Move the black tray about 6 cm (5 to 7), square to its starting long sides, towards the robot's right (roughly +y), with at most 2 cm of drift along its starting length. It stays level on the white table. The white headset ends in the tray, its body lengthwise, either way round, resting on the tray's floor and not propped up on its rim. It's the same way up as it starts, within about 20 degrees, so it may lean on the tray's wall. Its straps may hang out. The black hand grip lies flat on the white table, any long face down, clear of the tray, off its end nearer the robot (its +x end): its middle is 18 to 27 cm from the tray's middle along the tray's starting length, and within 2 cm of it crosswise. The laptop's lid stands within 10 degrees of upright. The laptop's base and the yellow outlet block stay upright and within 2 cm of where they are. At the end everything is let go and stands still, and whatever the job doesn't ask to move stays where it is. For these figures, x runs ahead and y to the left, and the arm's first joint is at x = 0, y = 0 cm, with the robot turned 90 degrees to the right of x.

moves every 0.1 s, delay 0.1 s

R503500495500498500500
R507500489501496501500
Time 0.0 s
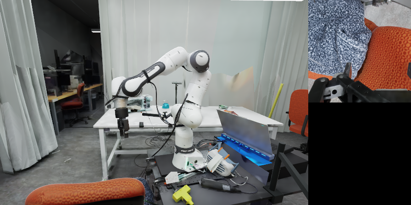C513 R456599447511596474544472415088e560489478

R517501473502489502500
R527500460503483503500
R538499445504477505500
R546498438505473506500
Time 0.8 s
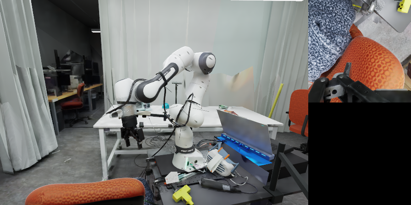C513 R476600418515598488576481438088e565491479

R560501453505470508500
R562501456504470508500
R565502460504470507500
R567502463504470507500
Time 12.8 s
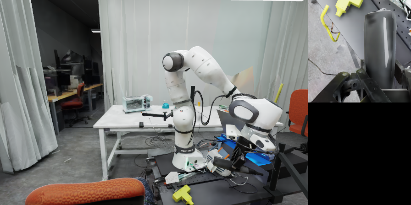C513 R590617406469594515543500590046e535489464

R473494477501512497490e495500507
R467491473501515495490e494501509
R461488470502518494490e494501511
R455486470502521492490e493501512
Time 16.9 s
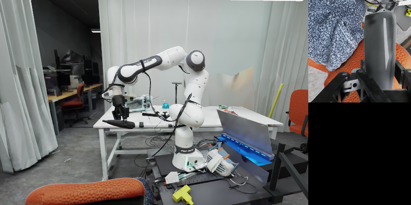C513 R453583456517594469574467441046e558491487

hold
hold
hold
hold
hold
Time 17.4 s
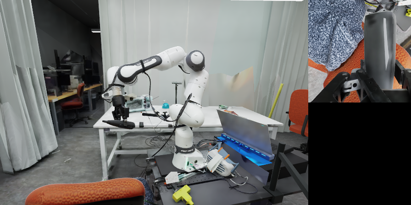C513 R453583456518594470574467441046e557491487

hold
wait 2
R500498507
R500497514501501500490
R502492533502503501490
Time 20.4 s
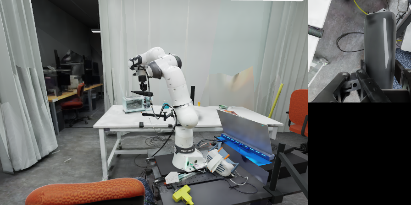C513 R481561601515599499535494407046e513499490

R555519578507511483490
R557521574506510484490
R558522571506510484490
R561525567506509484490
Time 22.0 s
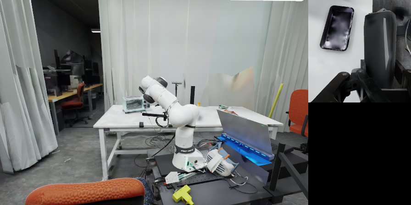C513 R535592651564577503508497400046e502539529

R519497509504502497490
R517496508503502497490
R517496507503502498490
R517496507503502498490
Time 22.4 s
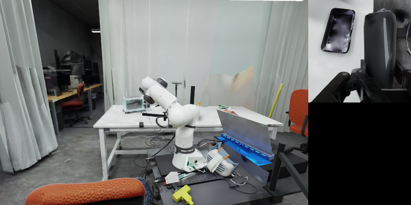C513 R536592652565575503508498400046e503541531

R518496506503503498490
R515498506502502499490
R509499504
R503499502
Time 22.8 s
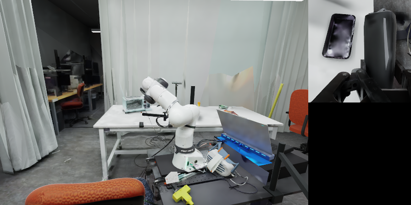C513 R540592653567574503506499400046e504541531

R498499500
R496499498
R496499498
R498499497
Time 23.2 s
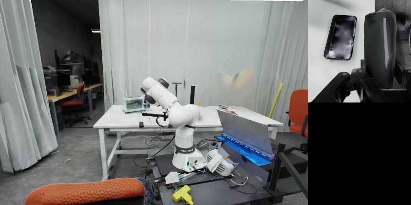C513 R540592654567574504506500400046e505541532

R500499497
R500499497
R500500497
R501501496
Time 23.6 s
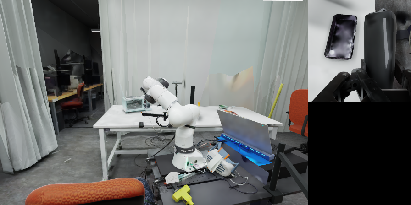C513 R540591655567574504506500400046e505541532

R501501496
R501501496
R501501497
R500500498
hold
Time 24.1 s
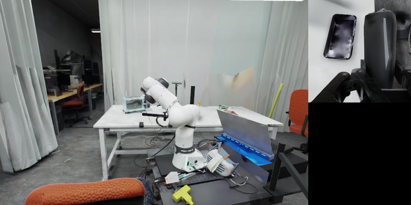C513 R540591654567574504506500400046e505541532

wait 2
R500504501500499501490
R499509504500497502490
R496522510499493506490
R494534518498489509490
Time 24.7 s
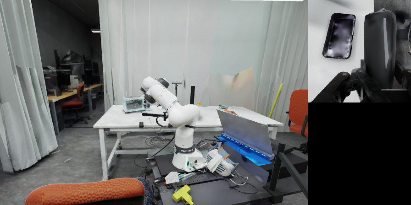C513 R540593654566575504506499400046e505540532

R492548524497485514490
R491557530497483517490
R491562533497481520490
R491562534497481520490
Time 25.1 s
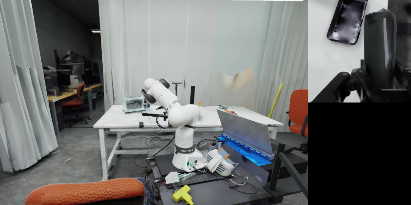C513 R536606659557582509520497402046e506541533

R492561533497482519490
R493560532497484517490
R495559531499487513490
R497559532500489511490
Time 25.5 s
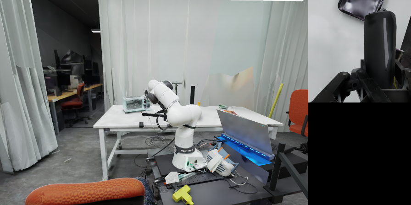C513 R533625665538592513538497408046e513546538

R498559530501492507490
R500558527501494505490
R501553523502496503490
R501549520502497502490
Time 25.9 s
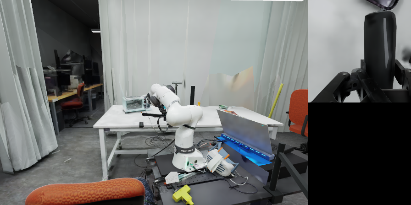C513 R531638669532594513543498410046e517553542

R502541517502497502490
R502534515502498502490
R503528514502499502490
R503524513502500502490
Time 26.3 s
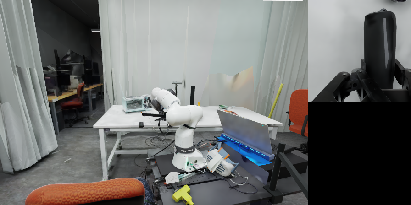C513 R531647671532594514546497411046e519561544

R504521511502500503490
R504519509502501503490e511521505
R503517508502501503490
R503515508502501502490
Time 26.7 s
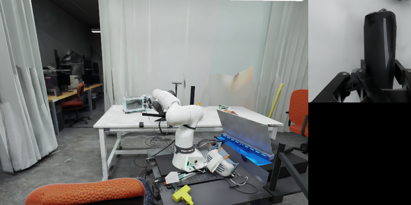C513 R531649672532594514546498411046e521563545

R503515508
R504515507
R505515507
R505513507
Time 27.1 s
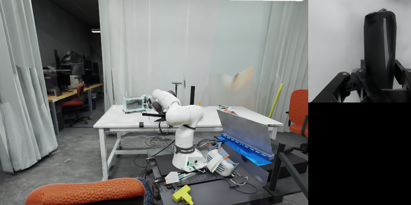C513 R531650672531594514545498411046e521564545

R503508507
R500502506
R497500503
R497500501
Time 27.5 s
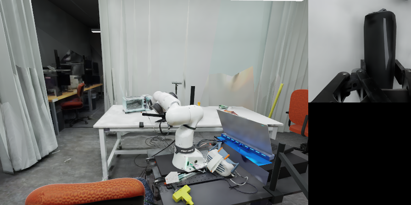C513 R532653674531594515545500411046e523568546

hold
hold
R500500498
R500500498
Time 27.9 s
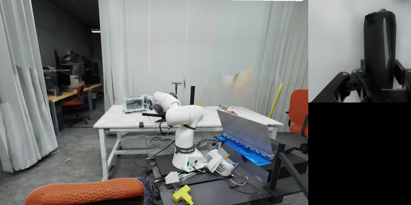C513 R532653674531594516546500411046e523568546

R500500498
R500500498
R500500498
R500500498
R500500498
R500500498499500500520
R500500498499500500520
R500500498499500500520
R500500498499500500513
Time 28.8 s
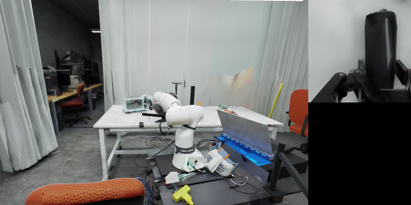C513 R532653674531594516545500411058e523568546

R500500498
R500500498
hold
hold
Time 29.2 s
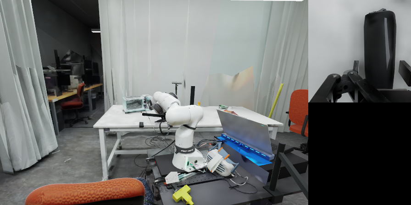C513 R532653674531594515545500411066e523568546

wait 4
R500494499
R500489499
R501473497
R502459495
R509447491500501501500
R516441488500502502500
R530449485500505504500
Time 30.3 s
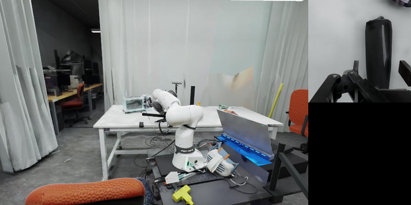C513 R532641675530594517544502410066e522560545

R541459483501508505500
R555476483502511507492
R563488484504513509492
R569495487506514511490
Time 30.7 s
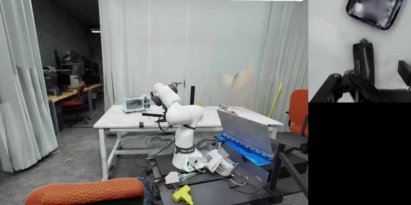C513 R547631672527595515534506406058e523549544

R573498489506515511500
R571497491507515511492
R567495493507515511500
R559495495507513510493
